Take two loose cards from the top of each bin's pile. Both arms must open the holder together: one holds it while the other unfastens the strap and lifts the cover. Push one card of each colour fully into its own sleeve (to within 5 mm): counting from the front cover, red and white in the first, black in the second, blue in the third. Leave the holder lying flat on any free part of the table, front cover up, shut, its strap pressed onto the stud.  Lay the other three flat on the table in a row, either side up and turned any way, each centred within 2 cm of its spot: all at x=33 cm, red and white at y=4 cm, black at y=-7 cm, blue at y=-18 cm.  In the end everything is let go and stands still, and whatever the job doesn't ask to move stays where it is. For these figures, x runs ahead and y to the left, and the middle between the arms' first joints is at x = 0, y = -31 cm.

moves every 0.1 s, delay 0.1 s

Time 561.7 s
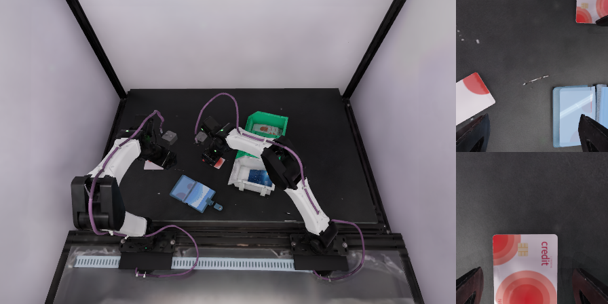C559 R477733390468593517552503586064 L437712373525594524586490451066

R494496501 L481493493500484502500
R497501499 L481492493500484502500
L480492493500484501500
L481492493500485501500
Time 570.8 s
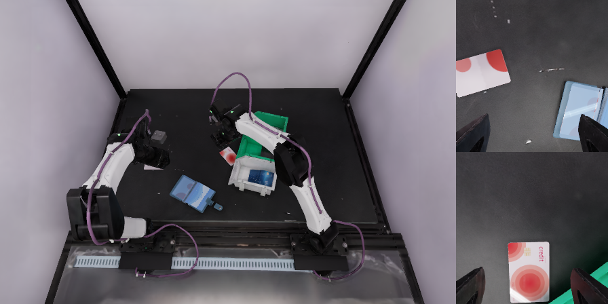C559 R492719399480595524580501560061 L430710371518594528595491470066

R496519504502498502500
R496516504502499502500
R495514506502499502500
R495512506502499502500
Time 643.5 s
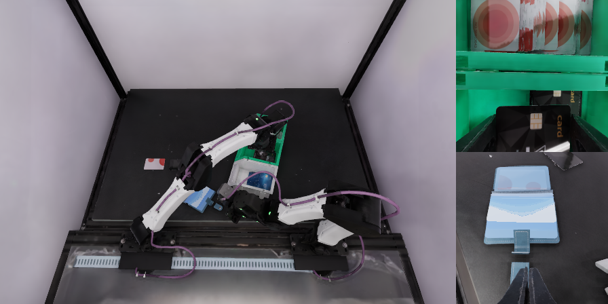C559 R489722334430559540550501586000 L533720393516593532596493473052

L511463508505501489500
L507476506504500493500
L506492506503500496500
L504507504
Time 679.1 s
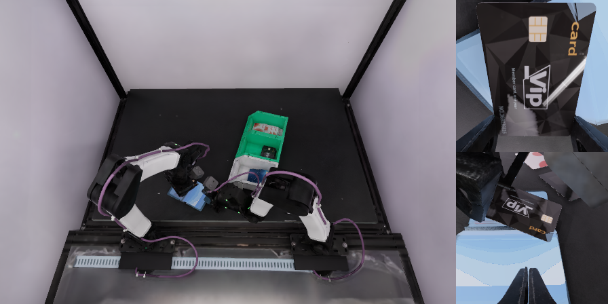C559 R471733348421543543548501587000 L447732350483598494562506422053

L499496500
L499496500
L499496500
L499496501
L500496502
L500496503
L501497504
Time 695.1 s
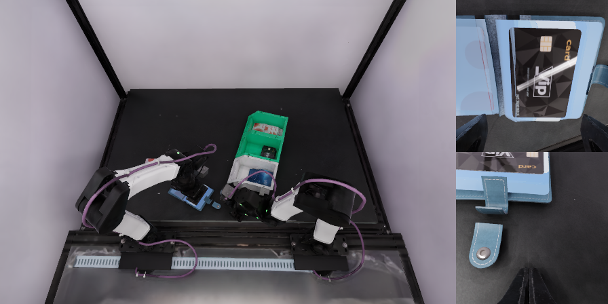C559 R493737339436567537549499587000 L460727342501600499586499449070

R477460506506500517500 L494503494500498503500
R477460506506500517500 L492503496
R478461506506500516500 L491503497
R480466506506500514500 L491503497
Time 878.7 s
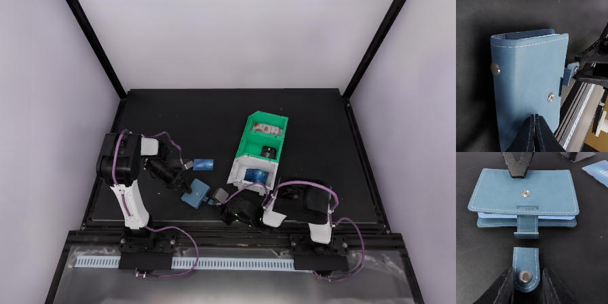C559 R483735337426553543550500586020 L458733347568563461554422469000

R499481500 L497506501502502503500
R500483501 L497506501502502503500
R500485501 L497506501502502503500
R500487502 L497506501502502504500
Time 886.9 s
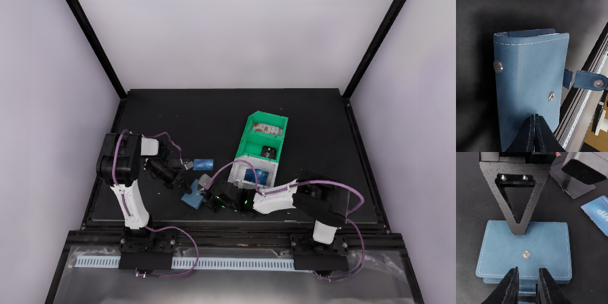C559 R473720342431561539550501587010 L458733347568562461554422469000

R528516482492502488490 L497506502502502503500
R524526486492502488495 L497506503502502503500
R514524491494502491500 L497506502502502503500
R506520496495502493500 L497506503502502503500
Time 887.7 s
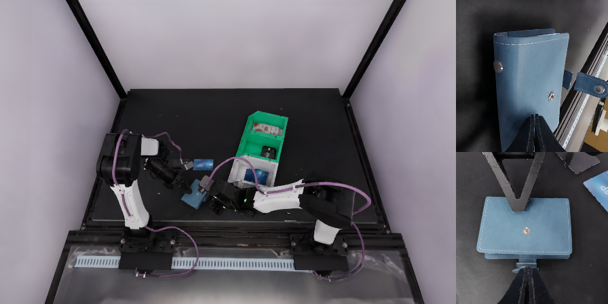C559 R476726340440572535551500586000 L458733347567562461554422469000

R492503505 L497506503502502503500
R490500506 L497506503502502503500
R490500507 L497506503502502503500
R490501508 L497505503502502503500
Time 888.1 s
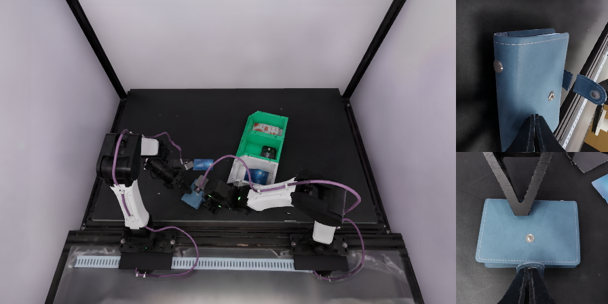C559 R472726341441573534550501586000 L458733347567562461554422469000

R491504507498501498500 L497506502502502503500
R492505507498501498500 L497506503502502503500
R496505504498501498500 L497505503502502503500
R497505504 L497506503502502503500
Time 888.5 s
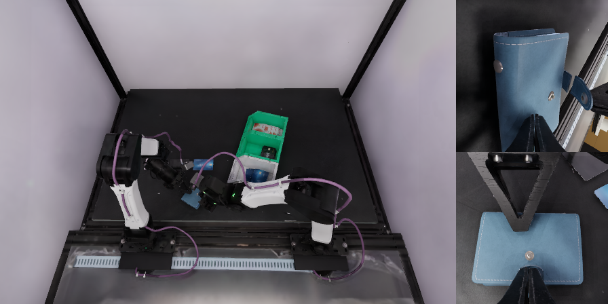C559 R469727343442574533551501586000 L458733347567562461554422469000

R497505504499501498500 L497506503502502503500
R496505504 L497506503502502503500
R496506504 L497505503502502503500
R497507504 L497505503502502503500
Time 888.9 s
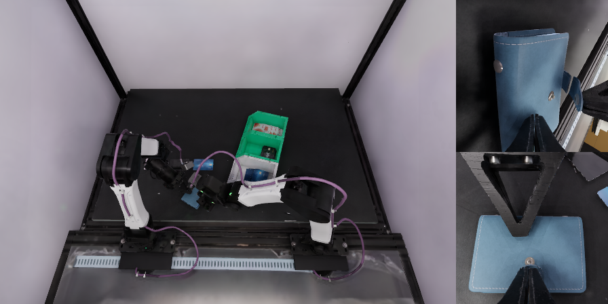C559 R468728344443575533551501586000 L458733347567562461554422469000

R498506503 L497505503502502503500
R499504503 L497506502502502503500
R500503502 L497505503502502503500
R501502502 L497506502502502503500
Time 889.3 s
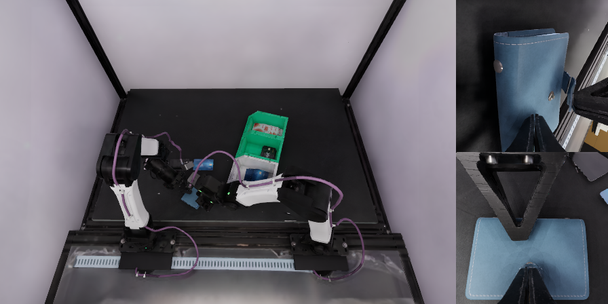C559 R467729345443576533551501586000 L458733347567562461554422469000

R501502501 L497505503502502503500
R501502501 L497506503502502503500
R501502501 L497506503502502503500
R501502501 L497506503502502503500
L497505502502502503500
L497505503502502503500
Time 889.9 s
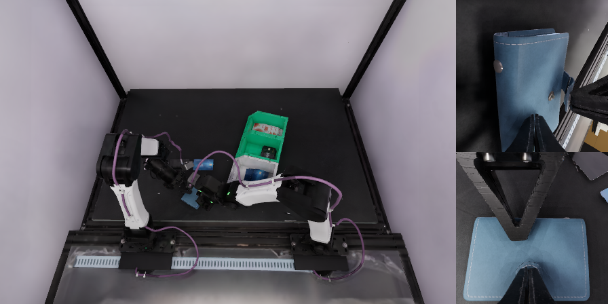C559 R467730345444576533551501586000 L458733347567562461554422469000

L497506502502502503500
L497505503502502503500
R499502500 L497505503502502503500
R499505500 L497506502502502503500
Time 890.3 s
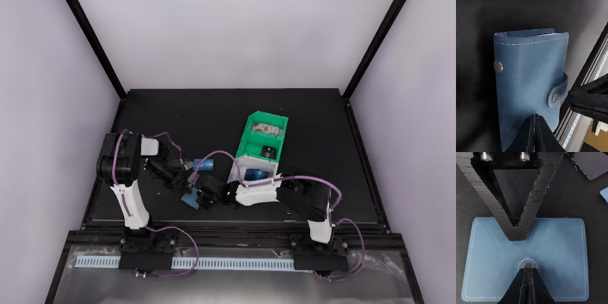C559 R467729345443576533551501586000 L458733347567562461554422469000

R499507500 L497506502502502503500
R500509500 L497505503502502503500
R501509500 L497506503502502503500
R501509499 L497505503502502503500
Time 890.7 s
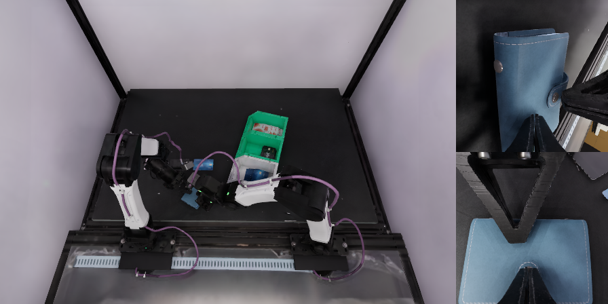C559 R466731345443575533551501586000 L458733347567562461554422469000

R502508499 L497505503502502503500
R503507499 L497505502502502503500
R503506498 L497506503502502503500
R504505498 L497506502502502503500
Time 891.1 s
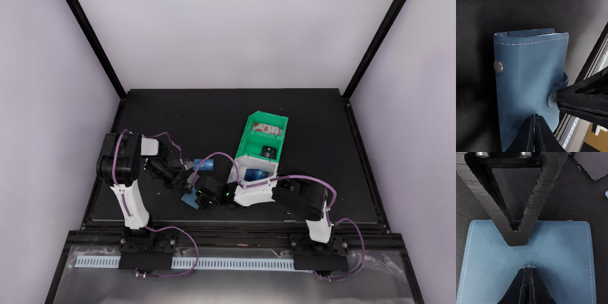C559 R466732346442575533551502586000 L458733347567562461554422469000

R504506498 L497505503502502503500
R504506498 L497505503502502503500
R504505498 L497505503502502503500
R504505498 L497505502502502503500
R504505498 L497505502502502503500
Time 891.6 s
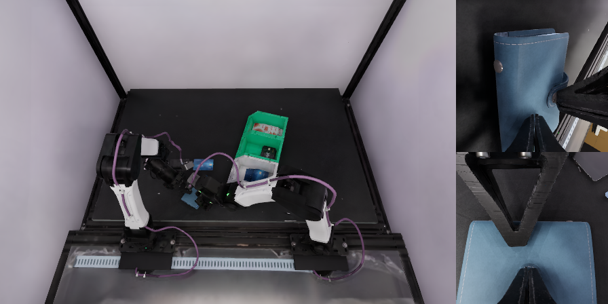C559 R466732346442574533551502586000 L458733347567562461554422469000

R504505498498500497500 L497505503502502503500
R504505498498500497500 L497505503502502503500
R504505498498500497500 L497505503502502503500
R504505499499500497500 L497506503502502503500
R504505499499500497500 L497506502502502503500
R504504499499500497500 L497505503502502503500
R504504499 L497505503502502503500
R504504499 L497505503502502503500
R503503499 L497505503502502503500
R503503499 L497505503502502503500
R503503499 L497505503502502503500
R503503499 L497506502502502503500
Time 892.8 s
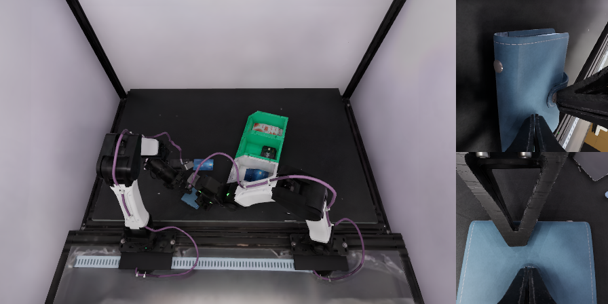C559 R466732346442574533551502586000 L458733347567562461554422469000

R502503499 L497506502502502503500
R503505499 L497505503502502503500
R503507499 L497505503502502503500
R503508499 L497505503502502503500
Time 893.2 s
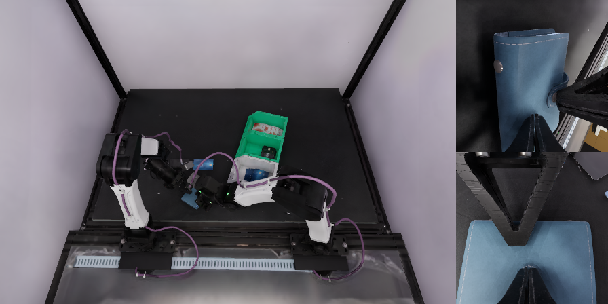C559 R466732346442575533551502586000 L458733347567562461554422469000

R504510498 L497506503502502503500
R504510498 L497505503502502503500
R504510498 L497505503502502503500
R504510498 L497505503502502503500
R504510498 L497505503502502503500
R504510498 L497506503502502503500
R504510498 L497505503502502503500
R504510498 L497505503502502503500
R504510498 L497505503502502503500
R504510498 L497506502502502503500
R504510498 L497506502502502503500
R502512499 L497505503502502503500
R501515500 L497505503502502503500
R500517501 L497505503502502503500
R499519501 L497506502502502503500
R499520501 L497505503502502503500
R500520501 L497505502502502503500
R501520500 L497506503502502503500
R502519500 L497506503502502503500
R502519500 L497505503502502503500
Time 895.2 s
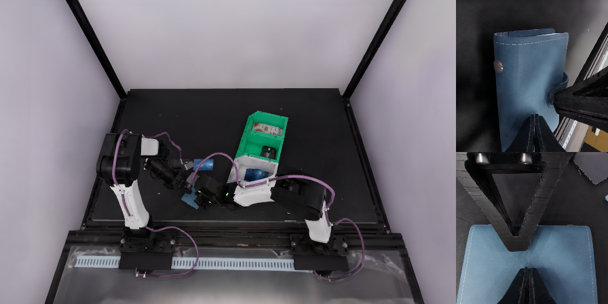C559 R465732346442574534551502586000 L458733347567562461554422469000

R502519500 L497505503502502503500
R502519500 L497505503502502503500
R502519500 L497505503502502503500
R502519500 L497505503502502503500
R502519500 L497505503502502503500
R503513499 L497505503502502503500
R504507499 L497505503502502503500
R506501498 L497505503502502503500
R507494497 L497506503502502503500
R513484493 L497505503502502503500
R519474489500500499500 L497505503502502503500
R521472488501500501500 L497505503502502503500
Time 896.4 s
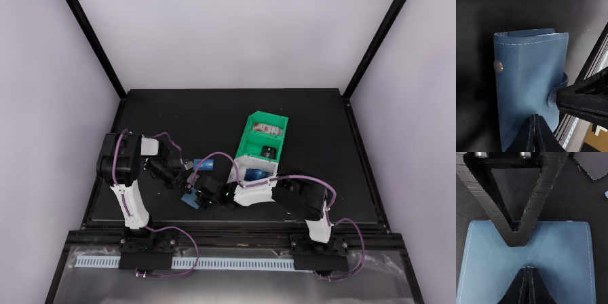C559 R468732345446578532552501586000 L458733347567562461554422469000

R515470490502500506500 L497506502502502503500
R504468495504500510500 L497506502502502503500
R495465498505500513500 L497505503502502503500
R489461499506500515500 L497506503502502503500
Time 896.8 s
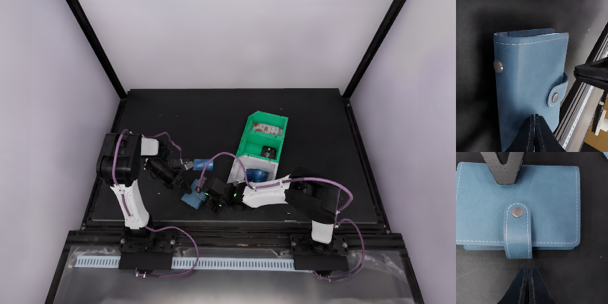C559 R478733341452583530552499586000 L458733347567562460554422469000

R486458500507500517500 L497505503502502503500
R485459500507500517500 L497505503502502503500
R485459500507500517500 L497505503502502503500
R482460502507500517500 L497506503502502503500
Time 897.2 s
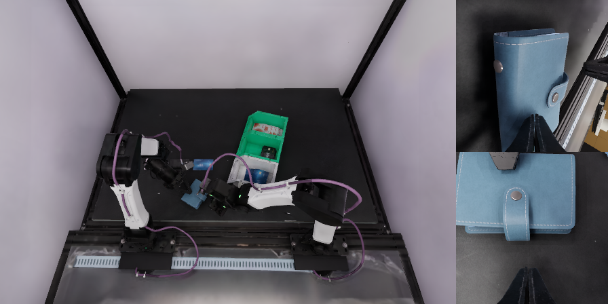C559 R481731339452582530551499586000 L458733347567562460554422469000

R480460503507501517500 L497506503502502503500
R478462504507501517500 L497506503502502503500
R477463505507501516500 L497506503502502503500
R478464505507501516500 L497505503502502503500
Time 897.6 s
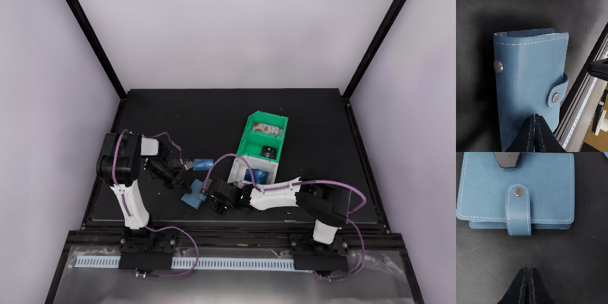C559 R482731338451582530551500586000 L458733347567562460554422469000

R478463506507501516500 L497505503502502503500
R478465506506500516500 L497505503502502503500
R480472506505500514500 L497505503502502503500
R484482506504500510500 L497506503502502503500
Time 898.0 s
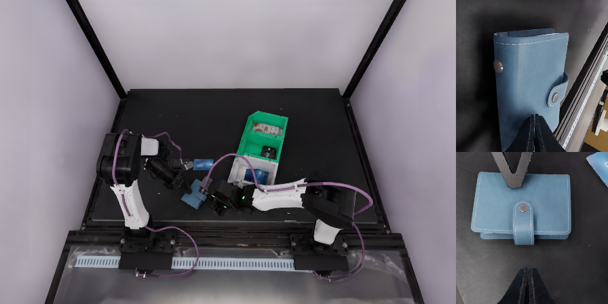C559 R479724339445577533551501586000 L458733347567562460554422469000

R489491504503500507500 L497506503502502503500
R492495503502500504500 L497505503502502503500
R495497501 L497505503502502503500
R497499500 L497505503502502503500
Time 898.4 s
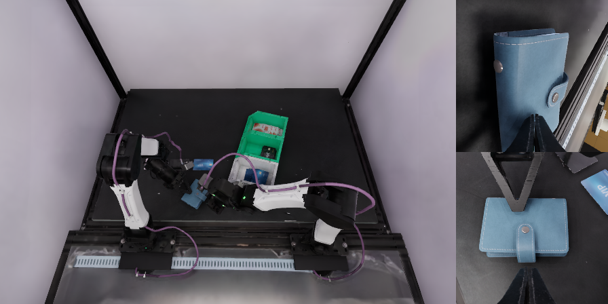C559 R476721340441572535552501586000 L458733347567562460554422469000

L497506503502502503500
L497506503502502503500
R500502500 L497505503502502503500
R500502501 L497505503502502503500
R500502500 L497505503502502503500
R500502500 L497506503502502503500
R500502500 L497506503502502503500
R500502500 L497505503502502503500
L497505503502502503500
L497506503502502503500
L497506503502502503500
R502502496501500502515 L498500502502502503500
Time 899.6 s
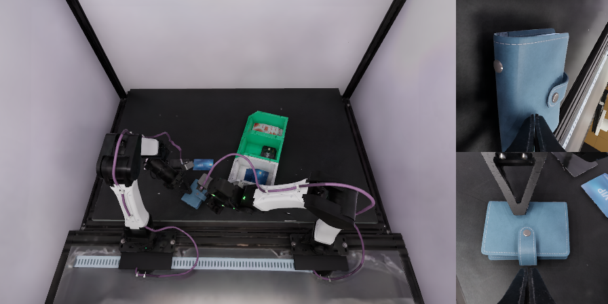C559 R476721340440572535552501586000 L458733347567562460554422469000

R503501492502501504515 L498494502502502503500
R504501487503501506528 L496485503504502506500
R506501485504501508516 L494477504505502509500
R505496487505502510525 L503469508508500512500
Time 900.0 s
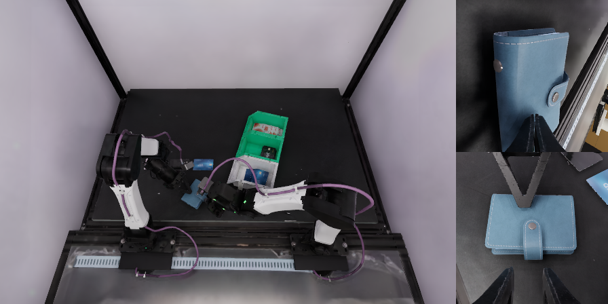C559 R477725336440572535551500586029 L457733347564566461557425466000

R503490489506503512516 L517462511509496512500
R501484492506503513525 L535461511508492510500
R499481493506503513516 L545465513508489508500
R500482495505503513510 L549469516508486506500
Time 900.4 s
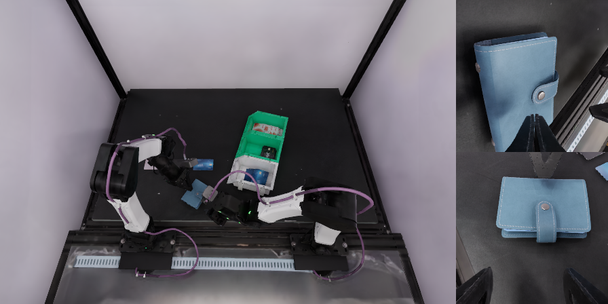C559 R479726332437567538551499586060 L462726348552579468566439456000

R500483498504502511500 L537475516505487503500
R500485500503502508500 L538474518506486502500
R500485502502502507500 L541473518507486502500
R500485502502501506500 L548470518510487503500
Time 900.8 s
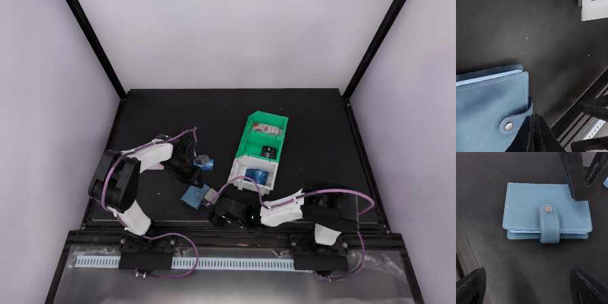C559 R479726331434563541552500585060 L472724351546586477575448459000

R500486501501501505500 L541470514508490500500
R501487501501501505500 L540469517509488500500
R501490501501501504500 L541469517509487501500
R501496500 L549467517511488502500
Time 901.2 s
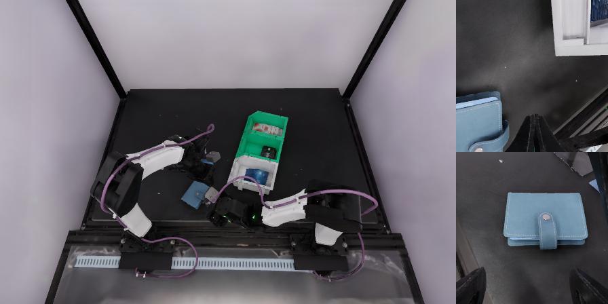C559 R478722331432560542553501585060 L482721353540591487581458459000

L542470512508491500500
R501502499 L539474513507489501500
L538479513506488503500
L545477513507488504500
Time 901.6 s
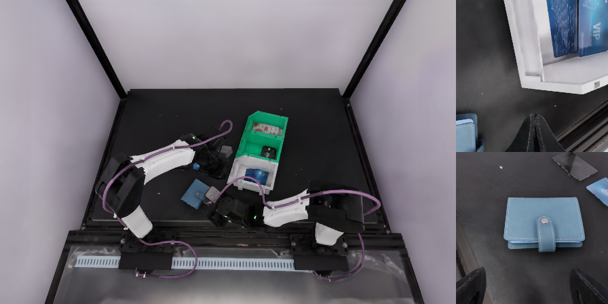C559 R478722331431559542553501585060 L493716357536593500585467460000

L538478506505492502500
L535479506505491503500
L533480506505489504500
L539479508506489505500
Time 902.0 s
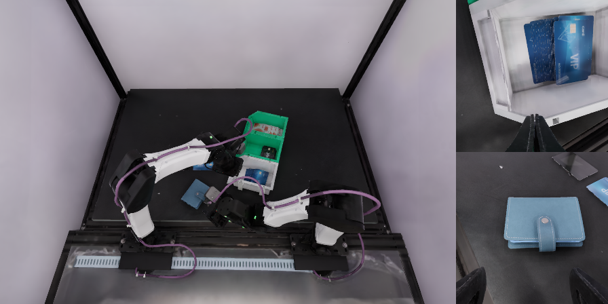C559 R478722331431559542553501585060 L505713360530595510589476462000

L534481503504491503500
L527487501503492503500
L519491502502492503500
L519493503503492502500
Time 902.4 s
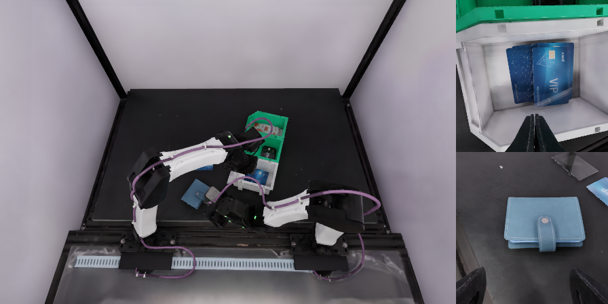C559 R478722331431559542553501585060 L515712362524595518592483464000

L519493501502493501500
L518491497502495500500
L516488498501496499500
L514488499501496499500
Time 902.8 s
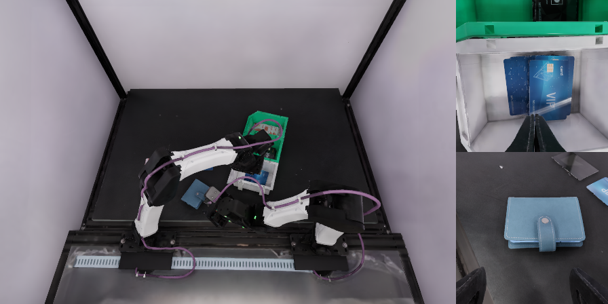C559 R478722331431559542553501585060 L519713363520595523594489467000

L513488499501496499500
L514490498500496499500
L514490497500496499500
L511489496500497498500
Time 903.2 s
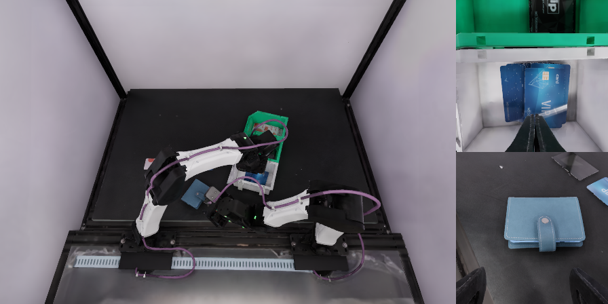C559 R478722331431559542553501585060 L522714364517595525595491469000

L507488495499497497500
L505487495499498497500
L505487495498498496500
L505487495498498496500
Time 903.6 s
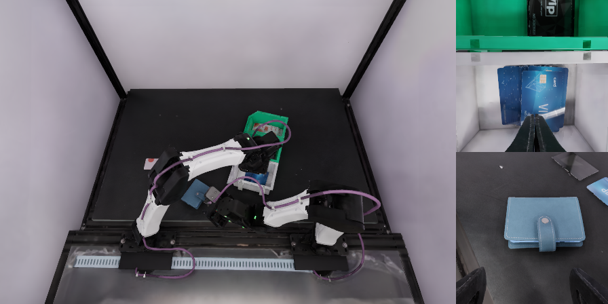C559 R478722331431559542553501585060 L523714364516595526595492470000

L506487495498498496500
L506487495498499496500
L506488495499500496500
L504493495
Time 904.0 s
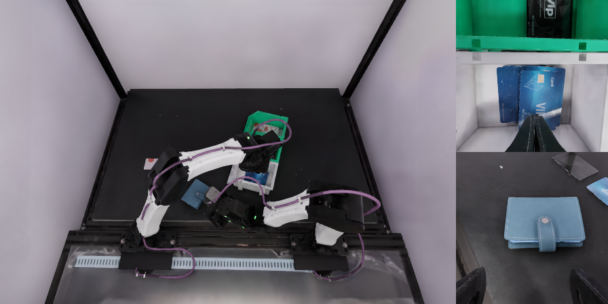C559 R478722331431559542553501585060 L524712364517595526595490471000

L501495496
L500495498
L500495500
L499495500
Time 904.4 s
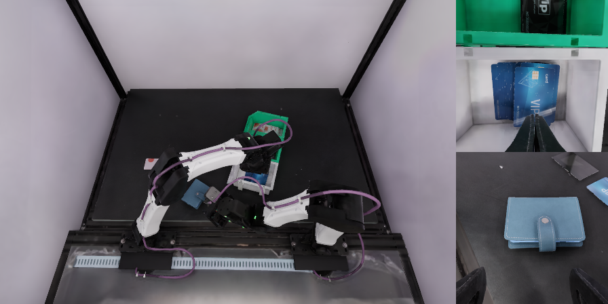C559 R478722331431559542553501585060 L524712363518595524595489471000

L499495501
L499496501
L499498501
hold
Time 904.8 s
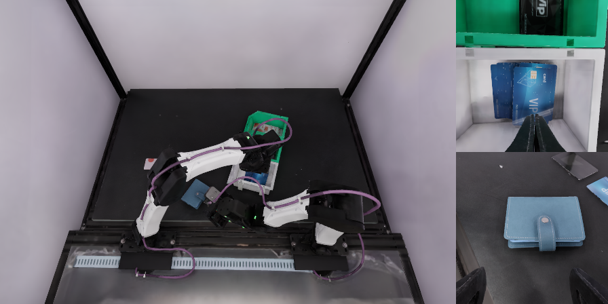C559 R479722331432559542553501585060 L524710363520595525595488471000

L499503501
L499503501
L499503501
L499503500
L499503500
L499503500
L499503500
L499503500
L500502500
hold
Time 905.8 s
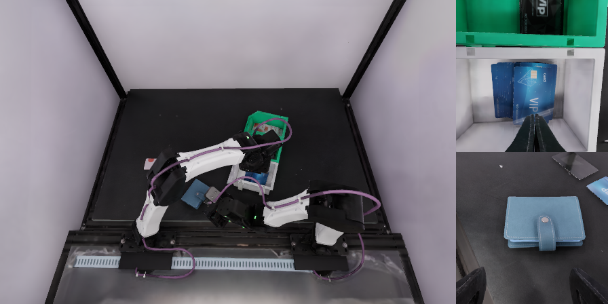C559 R479722331432559542553501585060 L524711363519595525595488471000

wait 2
L493512505500502498500
L486522510501504496500
L482530512501506494500
L484524519502507490500
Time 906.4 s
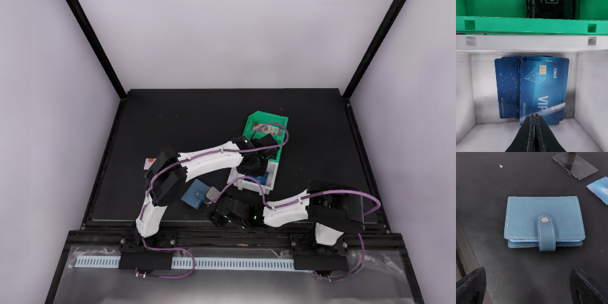C559 R479722331432559542553501585060 L518720362517596522595491469000

L498507520504506488500
L508503515505505489500
L514504511505504490500
L511504506503503493500
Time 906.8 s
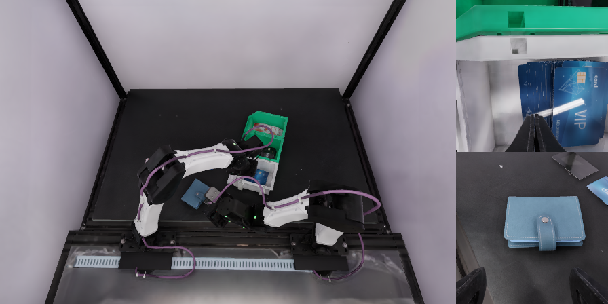C559 R479722331432559542553501585060 L515726366523595523593486467000

L508508504502502495500
L508508505502502496500
L507512504501502496500
L505514503
